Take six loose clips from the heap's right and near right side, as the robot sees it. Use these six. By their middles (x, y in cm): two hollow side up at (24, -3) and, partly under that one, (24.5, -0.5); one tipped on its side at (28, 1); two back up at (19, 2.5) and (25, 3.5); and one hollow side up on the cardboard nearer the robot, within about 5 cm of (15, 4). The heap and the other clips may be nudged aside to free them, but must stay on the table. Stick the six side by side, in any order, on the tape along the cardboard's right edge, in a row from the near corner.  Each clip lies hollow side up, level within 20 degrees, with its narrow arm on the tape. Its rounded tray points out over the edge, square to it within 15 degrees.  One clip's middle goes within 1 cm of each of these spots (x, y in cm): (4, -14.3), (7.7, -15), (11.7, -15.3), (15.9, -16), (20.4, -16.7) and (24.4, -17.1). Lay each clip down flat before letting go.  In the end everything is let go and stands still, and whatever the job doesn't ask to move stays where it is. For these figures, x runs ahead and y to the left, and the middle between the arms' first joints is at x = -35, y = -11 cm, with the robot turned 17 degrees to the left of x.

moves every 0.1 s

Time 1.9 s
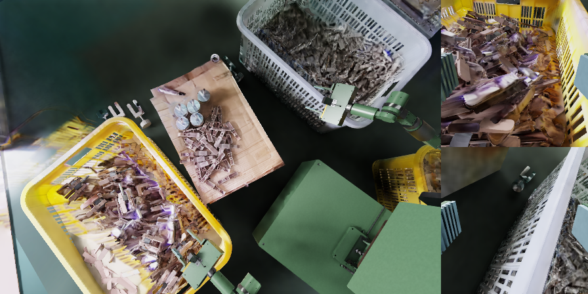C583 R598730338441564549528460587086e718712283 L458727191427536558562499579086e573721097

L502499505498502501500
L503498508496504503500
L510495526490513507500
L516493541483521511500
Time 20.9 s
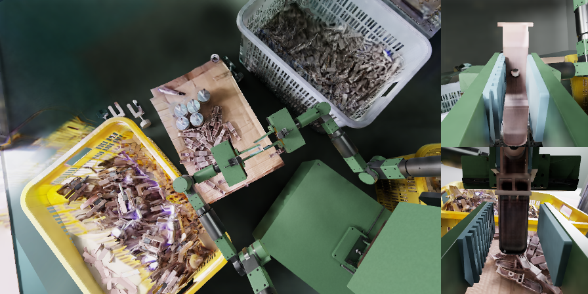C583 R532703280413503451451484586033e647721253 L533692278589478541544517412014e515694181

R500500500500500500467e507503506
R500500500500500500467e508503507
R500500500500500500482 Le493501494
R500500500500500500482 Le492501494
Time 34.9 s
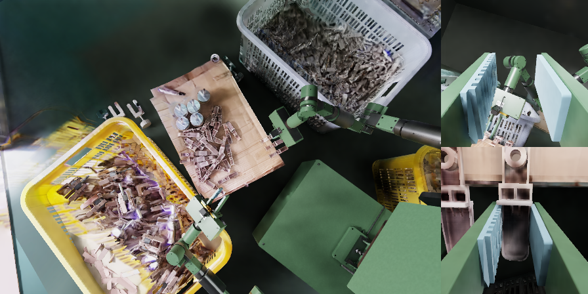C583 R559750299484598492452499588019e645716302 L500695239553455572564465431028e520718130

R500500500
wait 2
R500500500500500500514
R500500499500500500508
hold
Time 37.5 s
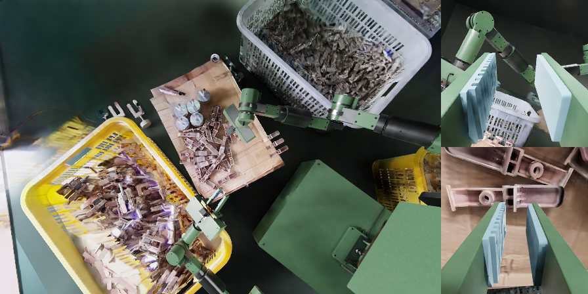C583 R514741307495599512445487582016e600688300 L500695239553455572564465431028e520718130

hold
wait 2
R498503499
R497506499500499501500
R497509499
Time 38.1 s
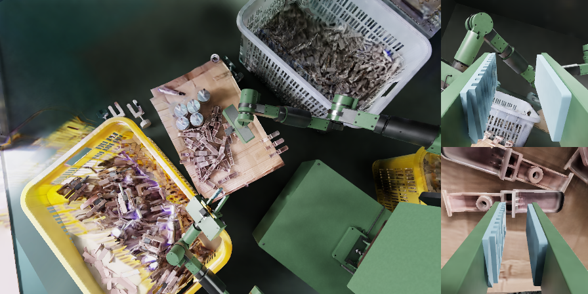C583 R513743307494599511444487582016e600688300 L500695239553455572564465431028e520718130

R499512500
R499510501
R499507501
R500504500e500503492
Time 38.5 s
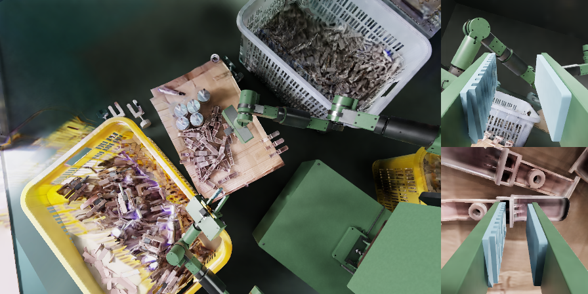C583 R513746307493599511444487582016e600689299 L500695239553455572564465431028e520718130

R500502499e500503492
R500501498500500500484
R500500500500500500484
hold
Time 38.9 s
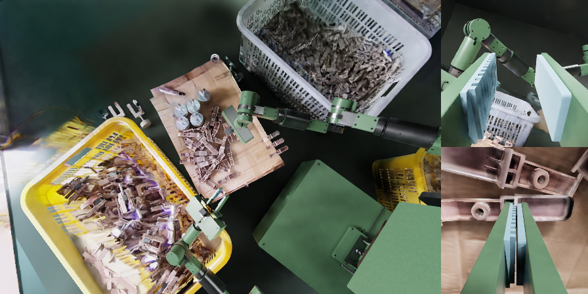C583 R513746307493599512444486582001e600689298 L500695239553455572564465431028e520718130

hold
hold
hold
R500496500
R500492500e498500495
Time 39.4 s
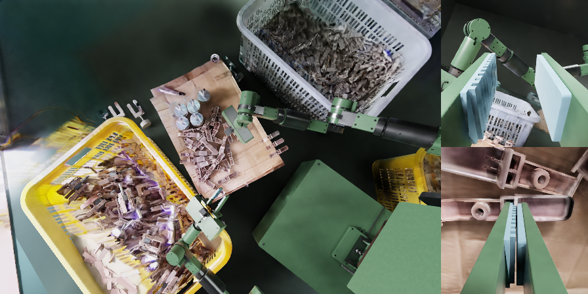C583 R513746307493599512444486582001e600689298 L500695239553455572564465431028e520718130

R500481500e496497496
R500472499
R507478500500509500500
R514486500499518500500
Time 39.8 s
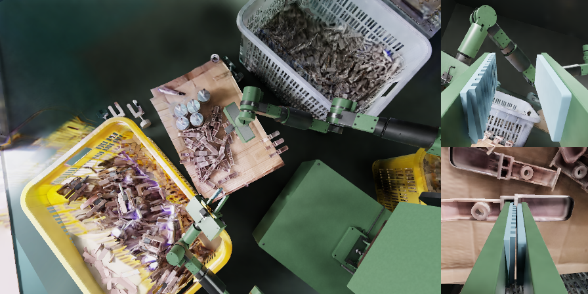C583 R514736307494599512452487587001e599689297 L500695239553455572564465431028e520718130

R523494500498527499500
R529499501497534499500
R532503500496536499500
R533503500497537499500
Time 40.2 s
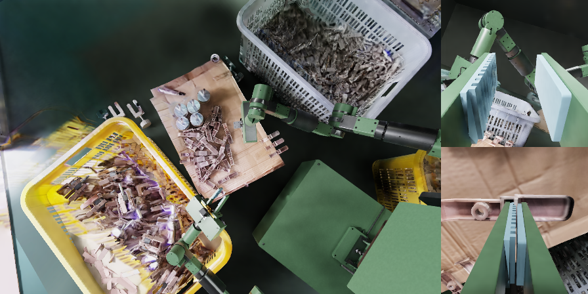C583 R526736306500600509500491600001e603695294 L500695239553455572564465431028e520718130

R533502500497538499500
R533502500496538499500
R532502500496537499500
R532503500497537499500
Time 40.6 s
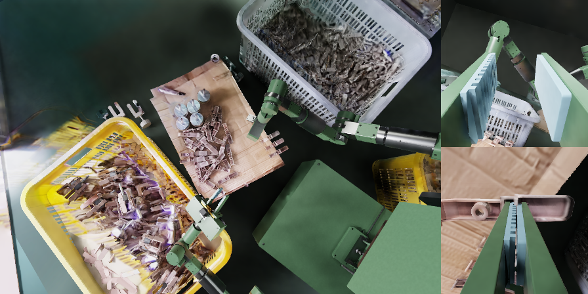C583 R540736306504600502555496583001e610701289 L500695239553455572564465431028e520718130

R532504500497537499500
R531506499497535499500
R523512499498525500500e513513480
R515518499498516500500e512510482
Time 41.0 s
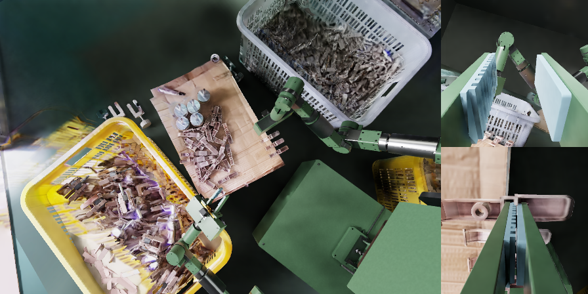C583 R552740306505600497585497552001e616707282 L500695239553455572564465431028e520718130

R507519499499508500500
R502517500
R500510499
R500505499
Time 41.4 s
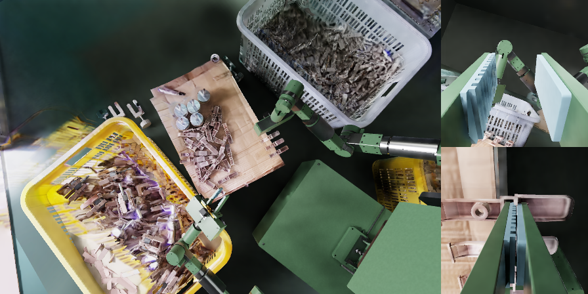C583 R553745306505600496588498548001e618709279 L500695239553455572564465431028e520718130

hold
hold
hold
hold
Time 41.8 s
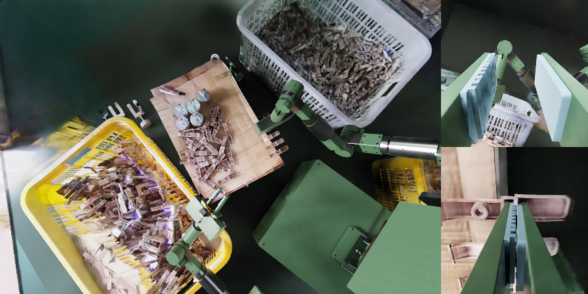C583 R553746306504600496588498548001e618709279 L500695239553455572564465431028e520718130

hold
hold
hold
hold
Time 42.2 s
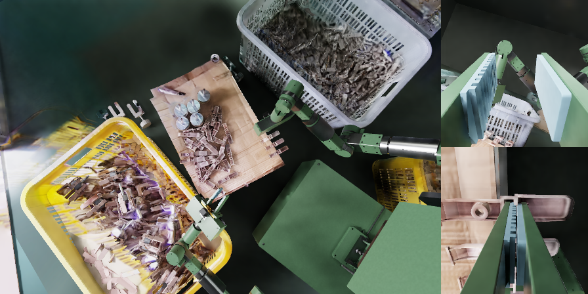C583 R553746306504600496588498548001e618709279 L500695239553455572564465431028e520718130

R500500500
R500501501
R500502501
R499502500
R500503500
R500503500
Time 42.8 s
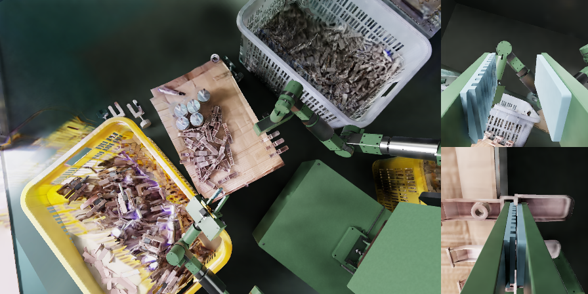C583 R552747306504600496588498548001e618709279 L500695239553455572564465431028e520718130

R500503500
R500503500
R500503500
R500500500
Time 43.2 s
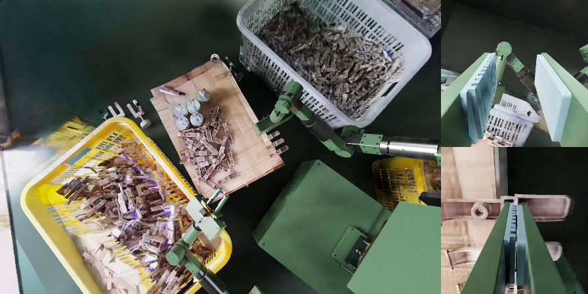C583 R552747306504600496588498548001e619710279 L500695239553455572564465431028e520718130

R500500500
R500500500
R501499500
R501498500
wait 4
R500500500500500500515
R500500500500500500515
R500501500500500500506
hold
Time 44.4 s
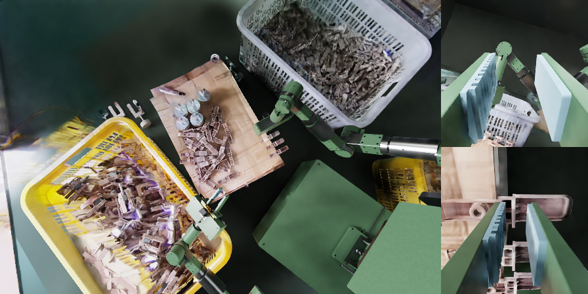C583 R552747306504600496588498548016e618709279 L500695239553455572564465431028e520718130

R500490501
R500481501
R498474501
R498470501
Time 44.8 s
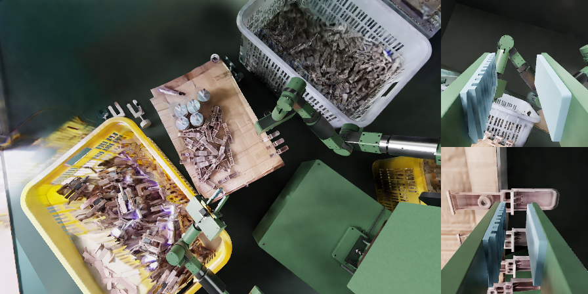C583 R553739307504600496588498547016e616708281 L500695239553455572564465431028e520718130

R492476501500494502500
R487485500500488503500
R476492498499478505500
R466496497499468507500
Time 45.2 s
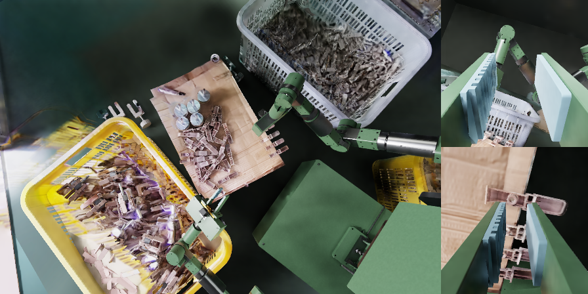C583 R545733306500600495572504569016e611704284 L500695239553455572564465431028e520718130

R461496498499465508500
R460496498499464509500
R460496498498463509500
R461496497498463508500
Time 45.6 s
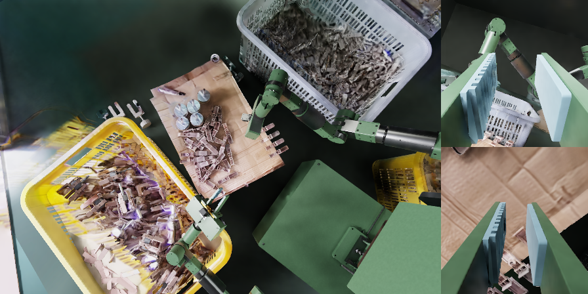C583 R528732304491599490523512596016e606697291 L500695239553455572564465431028e520718130

R460496497499464509500
R460497497499465509500
R467504497499471507500
R472509496499477506500
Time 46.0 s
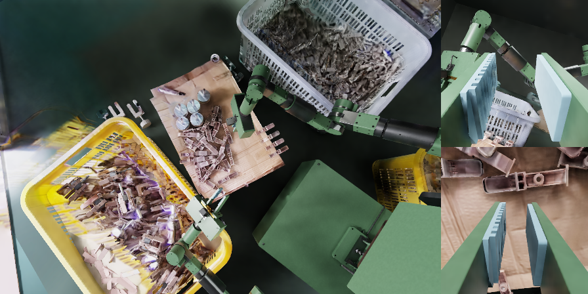C583 R513733304486598483475513596016e600689297 L500695239553455572564465431028e520718130

R483517495499487503500
R491520495500496501500
R496517495
R498512497
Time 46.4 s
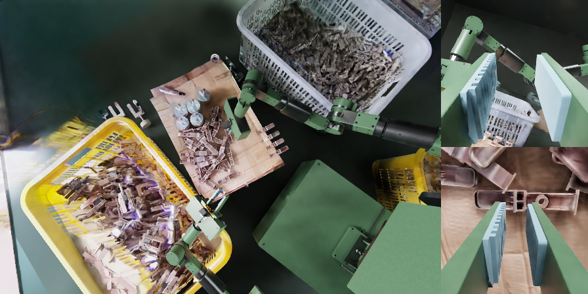C583 R509739302486597481467513594016e599688297 L500695239553455572564465431028e520718130

R499506499
hold
hold
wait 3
R500503498503500501500
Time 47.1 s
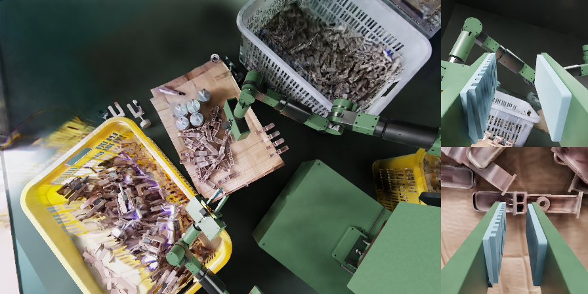C583 R509741302485597482467512594016e599689296 L500695239553455572564465431028e520718130

R500507496506500502500
R500512495506500502500
R499515496505500502500
R499512498
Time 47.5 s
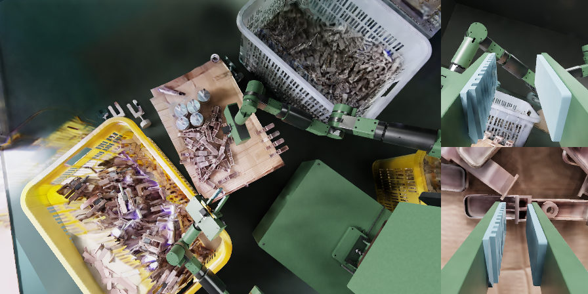C583 R509746301483598490466504594016e601692293 L500695239553455572564465431028e520718130

R499508498
R499505499
R500503500
R500501500500500500485
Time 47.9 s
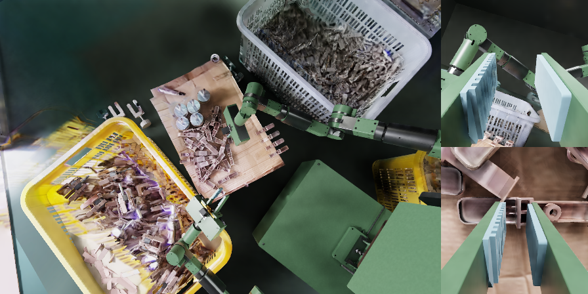C583 R508747301482598490467503594010e602693293 L500695239553455572564465431028e520718130

R500501500500500500485
hold
hold
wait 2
R503500500
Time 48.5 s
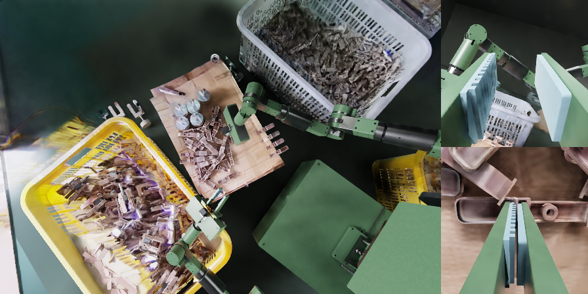C583 R508746301482598490467503594002e602693293 L500695239553455572564465431028e520718130

R506499501
R505491502
R503482501
R503476501500498500499
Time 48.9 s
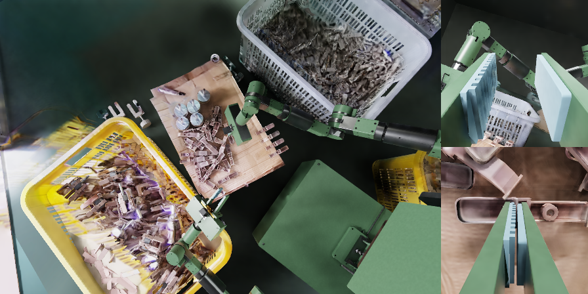C583 R510742300482598490465503594002e602693293 L500695239553455572564465431028e520718130

R504475502500496500499
R511484506500485500499
R519493510501474500499
R525498514501468500499
